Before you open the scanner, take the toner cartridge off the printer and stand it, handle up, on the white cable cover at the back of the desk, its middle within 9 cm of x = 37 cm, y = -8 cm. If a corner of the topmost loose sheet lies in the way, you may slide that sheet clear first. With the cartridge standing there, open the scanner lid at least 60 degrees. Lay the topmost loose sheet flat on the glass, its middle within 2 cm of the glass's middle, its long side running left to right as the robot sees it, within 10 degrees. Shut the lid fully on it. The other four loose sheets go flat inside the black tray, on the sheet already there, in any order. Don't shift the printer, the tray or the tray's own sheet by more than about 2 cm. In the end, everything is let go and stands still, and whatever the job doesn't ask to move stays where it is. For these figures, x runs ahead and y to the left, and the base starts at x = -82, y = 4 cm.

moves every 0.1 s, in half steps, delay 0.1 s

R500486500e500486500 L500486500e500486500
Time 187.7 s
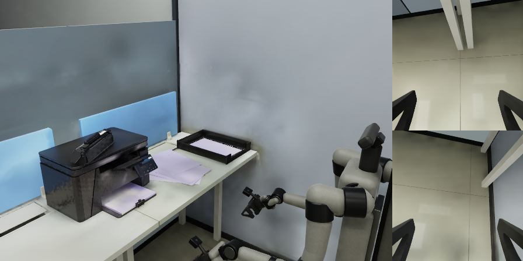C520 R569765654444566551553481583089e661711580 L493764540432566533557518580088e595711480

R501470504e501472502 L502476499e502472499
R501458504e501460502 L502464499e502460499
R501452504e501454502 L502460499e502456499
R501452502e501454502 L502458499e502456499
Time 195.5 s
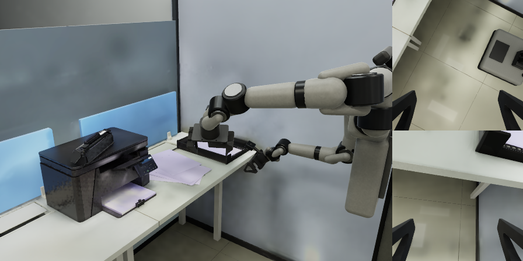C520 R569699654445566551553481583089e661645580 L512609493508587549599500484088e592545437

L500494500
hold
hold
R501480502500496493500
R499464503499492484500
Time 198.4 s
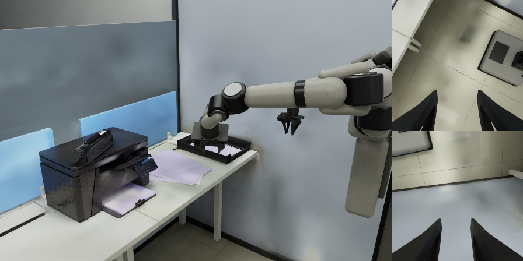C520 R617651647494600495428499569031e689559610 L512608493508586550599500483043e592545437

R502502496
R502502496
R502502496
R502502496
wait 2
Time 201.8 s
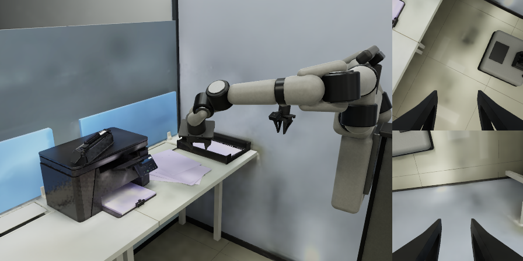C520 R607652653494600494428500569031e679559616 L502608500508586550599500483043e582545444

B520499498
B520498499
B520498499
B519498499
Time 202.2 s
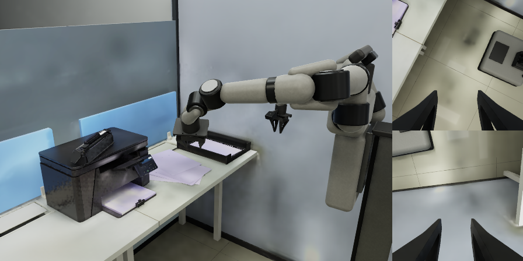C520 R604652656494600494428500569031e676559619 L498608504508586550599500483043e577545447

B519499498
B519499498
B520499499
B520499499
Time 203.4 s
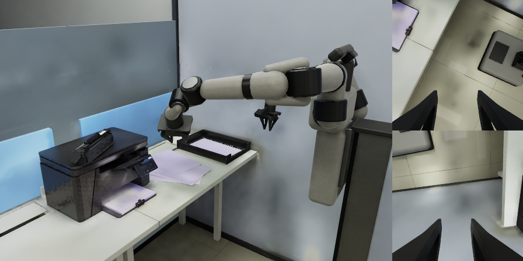C520 R592652665494600494428500570031e664559628 L486608513509586550598500482043e565545456

B520498499
B520498499
B520498498
B519499498
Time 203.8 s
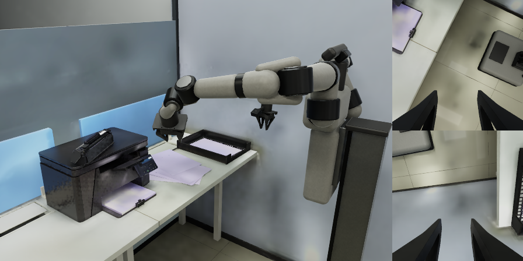C520 R588652668494600494429500570031e660559630 L481608517509586550598500482043e560545459

B519499499
B519499499
B520499499
B520498498
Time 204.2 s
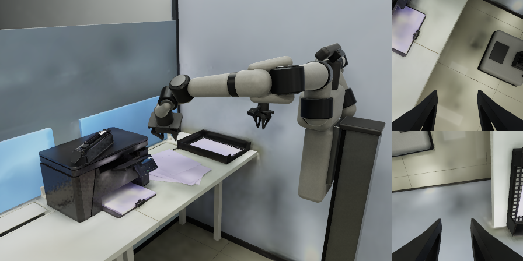C520 R585652671494600494429500570031e656559633 L477608520509586550598500482043e556545463

B520498498
B520498499
B520499499
B520499499
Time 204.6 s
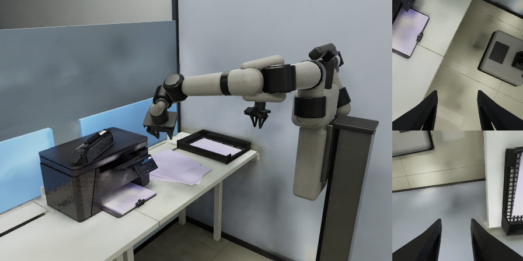C520 R581652674494600494429500570031e652559636 L473608523509586550598500481043e552545466

B519499499
B519499499
B519499498
B519498499
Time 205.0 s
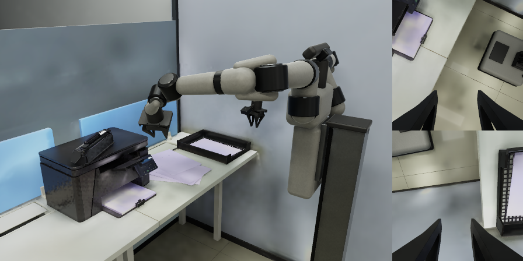C520 R577652677494600494429500571031e648559639 L469608527509586550598500481043e548545469

B520498499
B520498498
B520499498
B520499499
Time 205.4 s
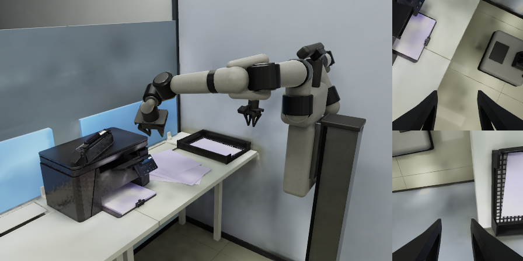C520 R574652680494600494429500571031e645559642 L465608530509586550598500481043e543545472

B520499499
B520499499
B520498499
L500496500 B519498498
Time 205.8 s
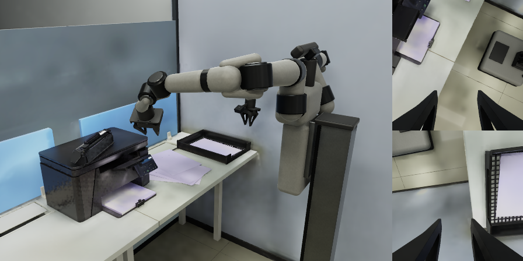C520 R570652683494600494429500571031e641559645 L461608533509586550598500481043e539545475

B519498498
B519499498
B519499499
B520499499
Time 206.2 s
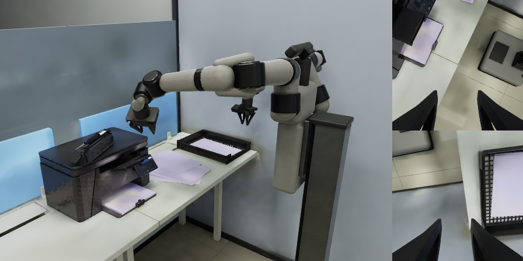C520 R566652686494600494430500571031e637559648 L457608537510586550598500480043e535545478

B520499499
B520499499
B520498498
B520498498
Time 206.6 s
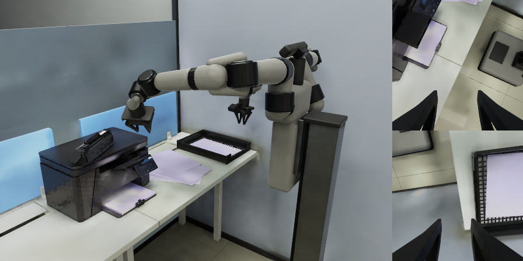C520 R562652689494600494430500571031e633559651 L453608540510586549598500480043e531545481

B520498499
B520499499
B519499499
B519499499
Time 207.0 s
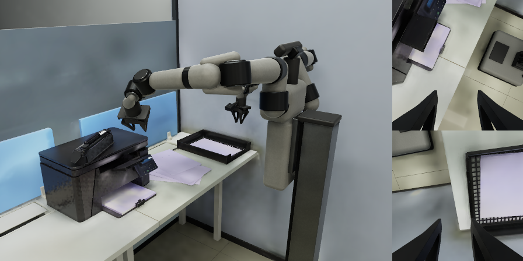C520 R559652693494600494430500571031e629559654 L449608543510586549598500480043e526545485

B519499498
B519498498
B520498499
B520498499
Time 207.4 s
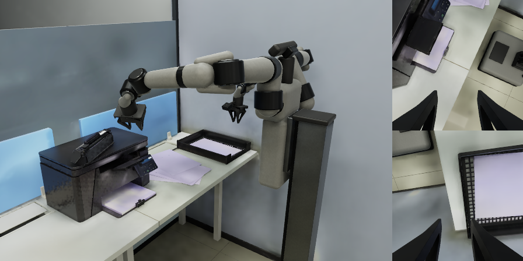C520 R555652696494600494430500572031e626559656 L445608547510586549598500480043e522545488

B520499499
B520499499
B520499499
B520499498
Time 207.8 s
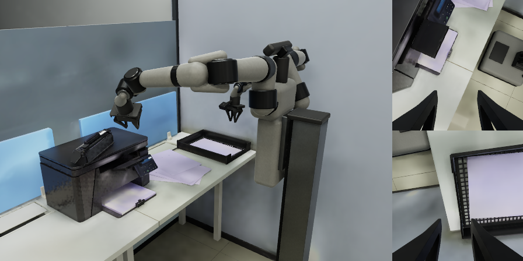C520 R551652699494600494430500572031e622559659 L440608550510586549598500480043e518545491

B519499498
B519498498
B519498499
B520498499
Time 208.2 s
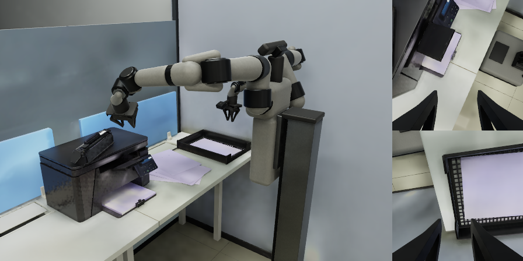C520 R548652702494600494431500572031e618559662 L436608553510586549598500479043e514545494

B520499499
B520499499
B520499499
B520499498
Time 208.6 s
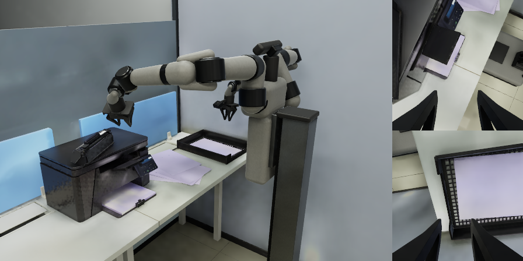C520 R544652705494600494431500572031e614559665 L432608557510586549598500479043e510545497

B520498498
B519498499
B519498499
B519499499
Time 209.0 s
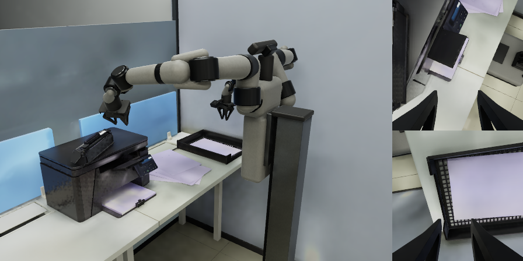C520 R540652708494600494431500572031e610559668 L428608560510586549598500479043e505545501

B519499499
B520499498
B520499498
B520499499
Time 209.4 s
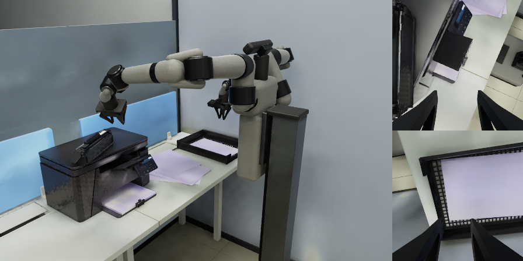C520 R537652711494600494431500572031e607559671 L424608564511586549598500479043e501545504

B520498499
B520498499
B520498499
B520499498
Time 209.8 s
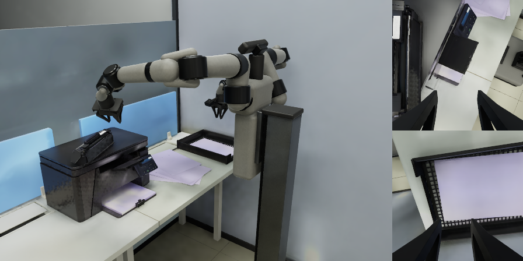C520 R533652714494600494431500573031e603559674 L420608567511586549598500478043e497545507

B519499498
B519499498
B519499499
B519499499
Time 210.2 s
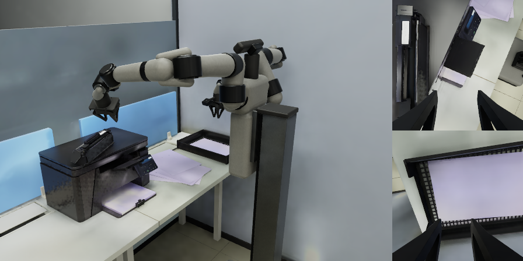C520 R529652718494600494431500573031e599559677 L416608570511586549598500478043e493545510

B520498499
B520498499
B520498498
B520499498
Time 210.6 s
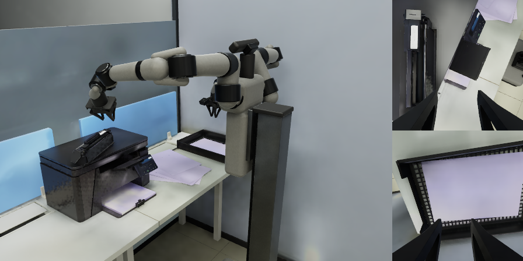C520 R526652721494600494431500573031e595559680 L412608574511586549598500478043e489545513

B520499498
B520499499
B520499499
B520498499
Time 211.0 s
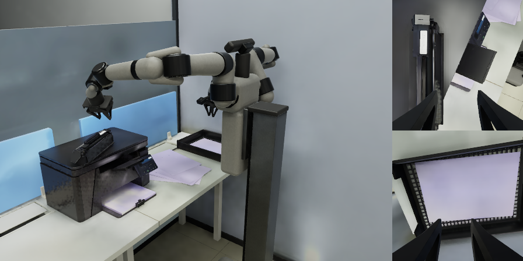C520 R522652724494600494432500573031e592559683 L408608577511586549597500478043e485545517

B519498499
B519498499
B519499498
B520499498
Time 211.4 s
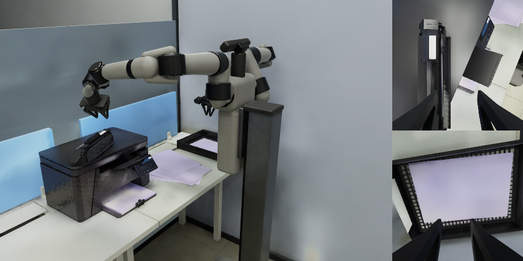C520 R518652727494600494432500573031e588559686 L404608581511586549597500478043e481545520

B520499498
B520499499
B520499499
B520499499
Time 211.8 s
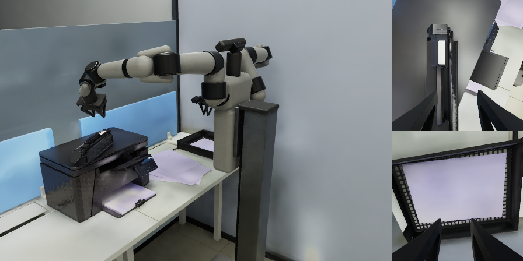C520 R515652730494600495432500573031e584559689 L400608584511586549597500477043e477545523

B519498499
B519498499
B519498499
B520499498
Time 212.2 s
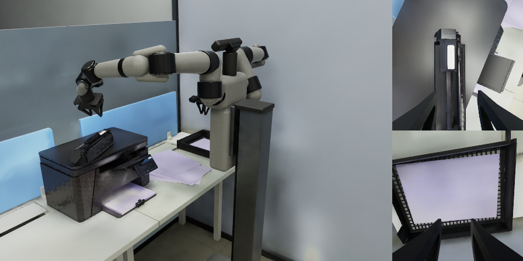C520 R511652733494600495432500573031e581559692 L397608588511586549597500477043e472545527

B520499498
B520499499
B520499499
B520499499
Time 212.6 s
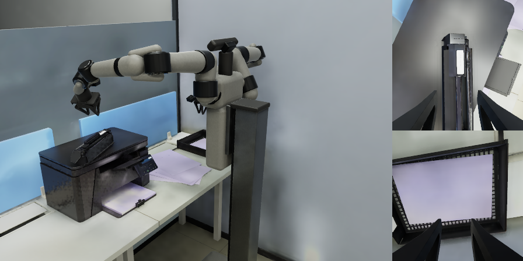C520 R507652737494600495432500574031e577559695 L393608591511586549597500477043e468545530

B520498499
B520498499
B519498498
B519499498
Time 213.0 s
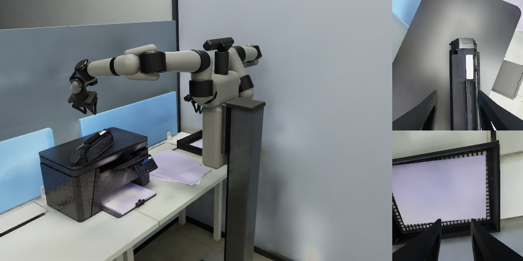C520 R504652740494600495433500574031e573559698 L389608595512586549597500477043e464545533

B519499498
B520499499
B515499499
B510499499
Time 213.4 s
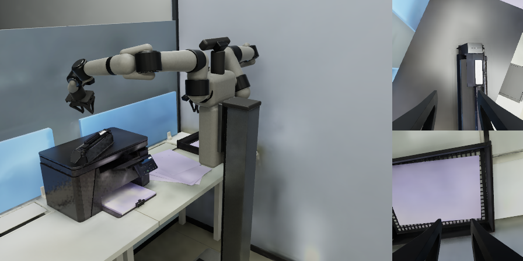C520 R500652743494600495433500574031e570559701 L385608598512586549597500476043e460545536

B505499500
hold
hold
hold
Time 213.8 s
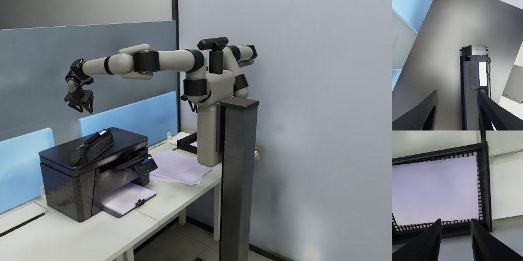C520 R499652744494600495433500574031e569559702 L384608599512586549597500476043e459545537

B497500500
B492500501
B488501502
B484502502
B482503502
B482504502
B482504502
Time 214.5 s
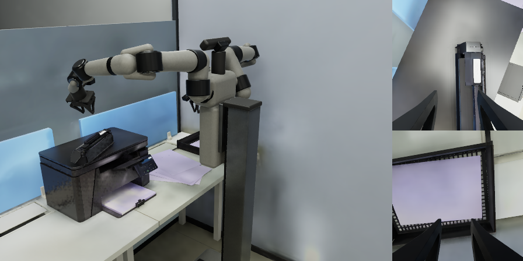C520 R502652742494600495433500574031e571559700 L386608596512586549597500476043e462545535

B482504502
B486503502
B491502501
B495501500
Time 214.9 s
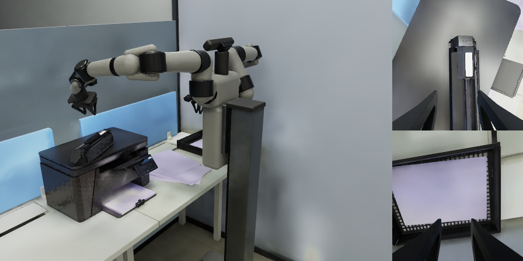C520 R504652738494600495432500574031e573559697 L389608593511586549597500477043e465545532

hold
hold
hold
R490510493
R479524489
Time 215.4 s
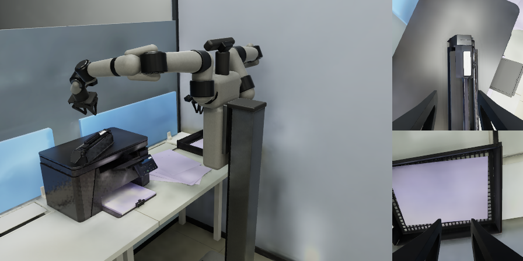C520 R505652738494600494432500574031e573560697 L390608592511586549597500477043e466545531

R452554474502500499509
R434576463503500498509
R421588453503498498512
R422590454503498498507
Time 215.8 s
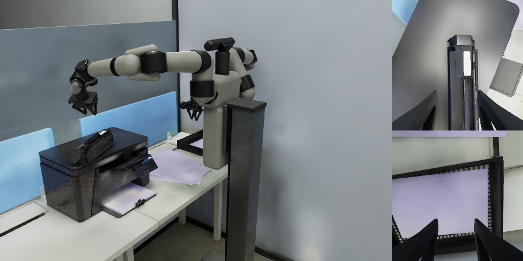C520 R496663732496600496433500574040e567567700 L390608592511586549597500477042e466545531

R421592457503498498511
R419592454503498498508
R416588453503498498511
R415586452503498498508
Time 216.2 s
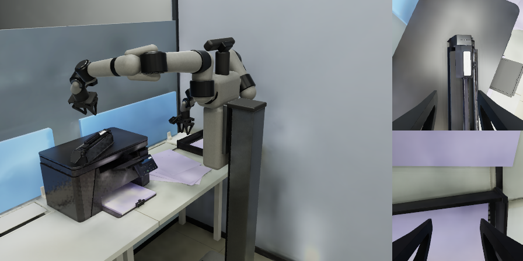C520 R482682724499600498432501573052e553582704 L390608592511586549597500477042e466545531

R428582459502498499508
R440578465501498502505
R467570483
R483564491
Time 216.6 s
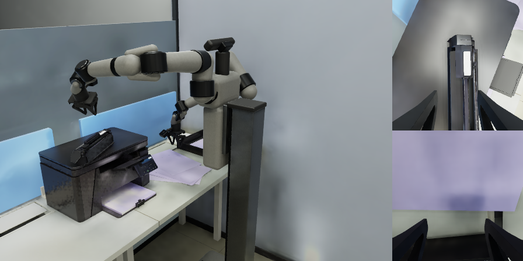C520 R470698717500600499431501573061e540597701 L390608592511586549597500477042e466545531

R492552496
R493542498
R490526497
R490518500
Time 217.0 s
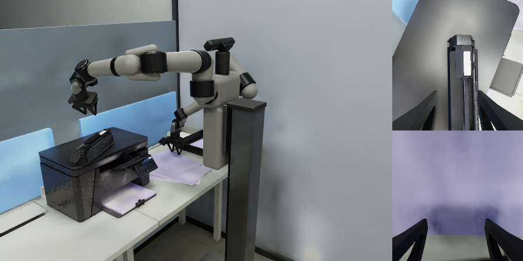C520 R470709716501600499432501573061e536604698 L390608592511586549597500477042e466545531

R491508502
R494504502
R494500502
R494498502
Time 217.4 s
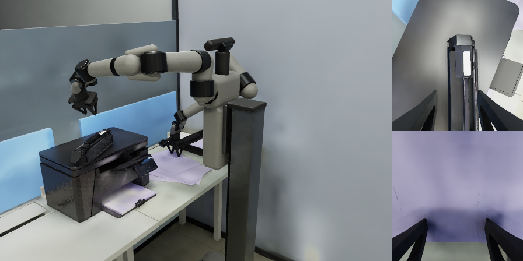C520 R469711716500600499431501573061e535606698 L390608592511586549597500477042e466545531

R494498502
R494498502
R494498502
R496498501
hold
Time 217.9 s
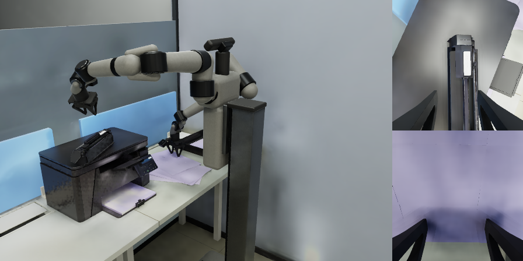C520 R469711717500600500431500573061e535606697 L390608592511586549597500477042e466545531

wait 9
R500502500
hold
hold
R503502498
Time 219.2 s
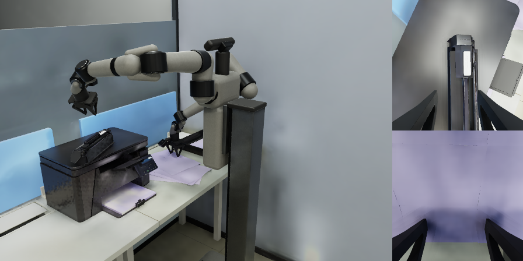C520 R468711717499600500431500573061e535606697 L390608592511586549597500477042e466545531

R506500495
R510500493500498497500
R520500490500494497500
R528498484500492497500
R538500481500490497500
R539500488500492497500
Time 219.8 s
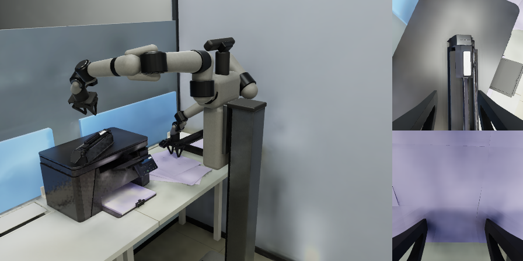C520 R470711714499600500428499569061e537606698 L390608592511586549597500477042e466545531

R531500494499494496500
R528502494499496496500
R527500492499496498500
R531502494500496497500
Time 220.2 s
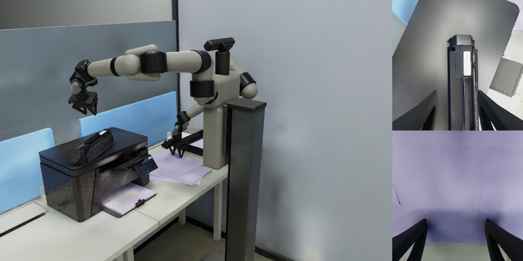C520 R473711712498600500425498566061e540604699 L390608592511586549597500477042e466545531

R531502494499496496500
R530502492499496496500
R530502492499494496500
R525502496
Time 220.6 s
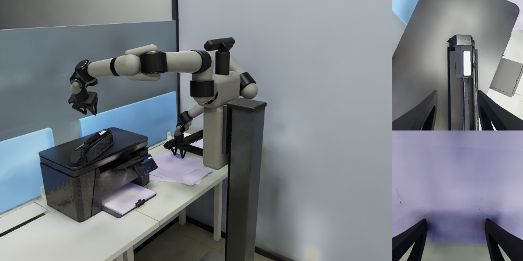C520 R475711711498600500423499564061e542604699 L390608592511586549597500477042e466545531

R522502499
R517502499
R518500501
R517500499
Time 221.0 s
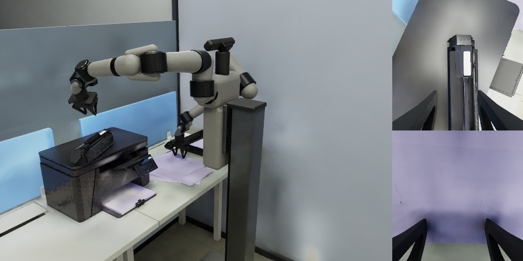C520 R476711710498600500422499563061e542603700 L390608592511586549597500477042e466545531

R500500500500500500500
R500500500
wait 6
R502498496
R507498492
R517500492502498499500
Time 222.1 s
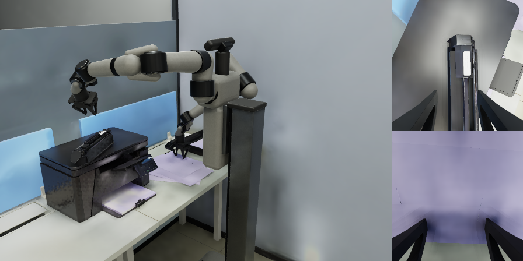C520 R476711710498600500422498562062e543603700 L390608592511586549597500477042e466545531

R525500486
R527502486
R525502490
R516502495
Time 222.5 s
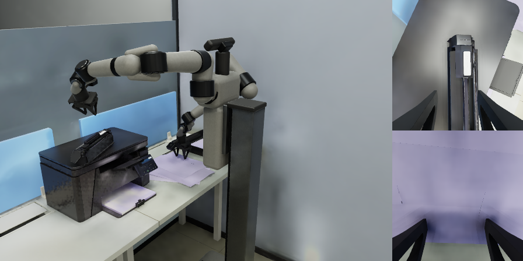C520 R478711708497600501421497561062e545602700 L390608592511586549597500477042e466545531

R514502499
R512502499
R512502499
R512502499
R512500499
R512502499
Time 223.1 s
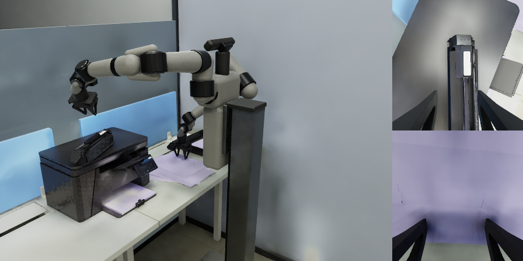C520 R479711707498600501421498561062e545602700 L390608592511586549597500477042e466545531

R509502498
R503500498
R503500498
hold
R502488499 L501510494501500504500
R502478499 L501522489502500509500
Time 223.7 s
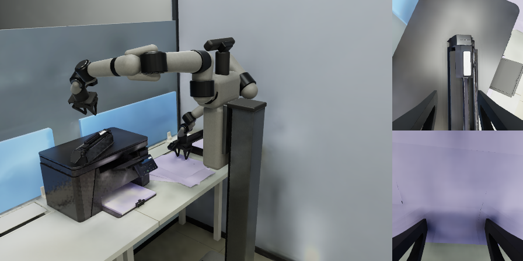C520 R480711707498600500421498561062e546602700 L390608592511586549597501477042e466545531

R502452503 L506550475503498518492
R495426509 L509570465505498524492
R490392526 L514574462504498522492
R494376538504498505500 L509562465504498522500
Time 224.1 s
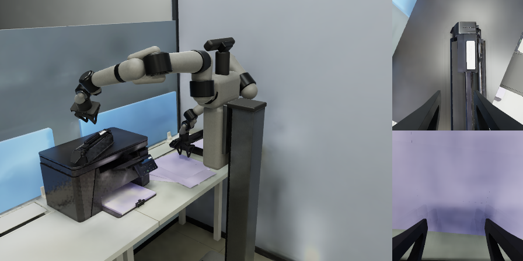C520 R483704705500600498421501562062e549596702 L391618588500585552596514478035e469546528

R510366545 L505534484504498515500
R515360549 L507518492
R525368559504504505494 L503504500
R531376570500506507494
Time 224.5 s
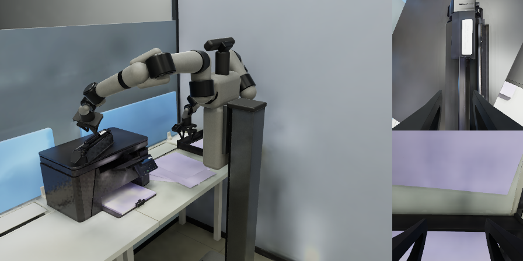C520 R488682711500600498421501562061e558580703 L392625584492584553596522480033e472547526

R546390586498512507485
R548394599499514508489
R550402598502514509484
R552408594500514507491
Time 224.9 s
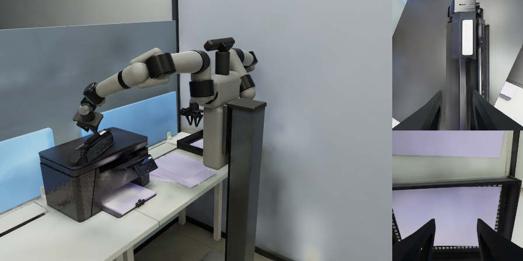C520 R498665724497600494427502568042e570566700 L391625584492584553595522480033e472547526

R535426572500510507491
R519440554502506506500
R501462524
R487472513
